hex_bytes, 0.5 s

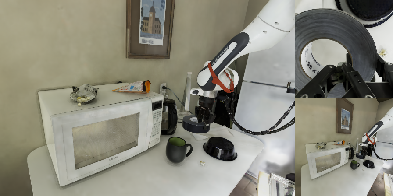R 320 375 762, -1 100 -2, 33 -2 -94, 41. Camera 534, 1 29 96, 100 -5 0

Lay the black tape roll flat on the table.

7FF7FB8198068137F5F90
